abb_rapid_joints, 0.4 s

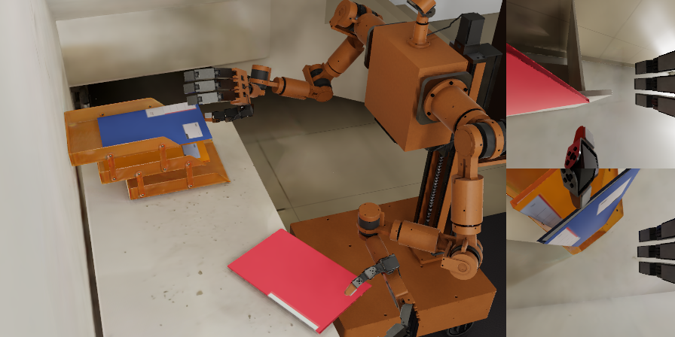R joints 118 -73 -93 -83 -46 -48 18, 657 -265 240, 81 -37 -45, -44 12 -89, 114, tips -130 -31 147, -225 -161 109, -201 -193 106, -174 -219 94. L joints -93 -67 -48 101 65 -128 15, 434 546 41, 96 -19 -21, -3 66 -75, 115, tips -132 43 140, -208 171 109, -183 201 107, -152 224 97. Torso joints 473. Base. Head 0 42. Camera 1034 1539 1374, -24 -76 -61, -96 30 0
T_ROB_R: MoveAbsJ [118.3,-72.5,-93.0,-83.0,-45.9,-48.0,17.6], vmax, fine, tool0;
T_ROB_R: g_MoveTo 114.0;
T_ROB_R: Set_thumb [-129.8,-30.6,146.7];
T_ROB_R: Set_index [-225.4,-160.9,108.5];
T_ROB_R: Set_middle [-201.4,-192.6,106.5];
T_ROB_R: Set_ring [-173.9,-218.8,94.3];
T_ROB_L: MoveAbsJ [-93.4,-66.6,-48.0,100.5,65.2,-127.6,14.9], vmax, fine, tool0;
T_ROB_L: g_MoveTo 114.7;
T_ROB_L: Set_thumb [-132.4,42.9,140.3];
T_ROB_L: Set_index [-207.8,170.6,109.1];
T_ROB_L: Set_middle [-182.8,200.9,107.5];
T_ROB_L: Set_ring [-152.0,223.6,96.8];
Set_torso [473.2];
Set_base [0.0,0.0,0.0];
Set_head [0.0,41.9];

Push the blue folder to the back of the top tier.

T_ROB_R: MoveAbsJ [127.4,-74.4,-94.6,-71.7,-48.0,-48.7,16.4], vmax, fine, tool0;
T_ROB_R: g_MoveTo 113.9;
T_ROB_R: Set_thumb [-130.1,-30.6,146.6];
T_ROB_R: Set_index [-225.5,-160.9,108.5];
T_ROB_R: Set_middle [-201.9,-192.9,106.0];
T_ROB_R: Set_ring [-174.3,-219.1,93.9];
T_ROB_L: MoveAbsJ [-88.0,-82.0,-55.4,107.8,56.2,-126.3,-0.9], vmax, fine, tool0;
T_ROB_L: g_MoveTo 113.8;
T_ROB_L: Set_thumb [-132.8,42.5,140.4];
T_ROB_L: Set_index [-207.8,170.4,108.4];
T_ROB_L: Set_middle [-182.9,200.9,107.0];
T_ROB_L: Set_ring [-152.0,223.5,96.6];
Set_base [0.0,0.0,0.1];
